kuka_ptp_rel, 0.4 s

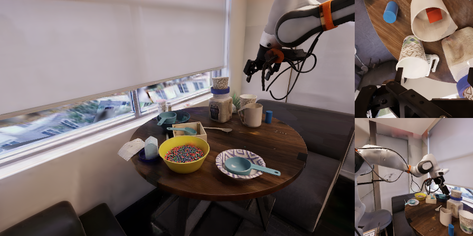R joints -3 -2 -11 -107 -13 127 29, 620 -191 222, 33 -24 -91, 60 80 0, 86. Camera 299 618 392, 68 -63 -38, -70 -71 -8

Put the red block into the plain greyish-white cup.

PTP_REL {A1 0.82, A2 0.03, A3 -0.92, A4 0.03, A5 0.45, A6 -0.07, A7 -0.33}
GRIP(86.7)
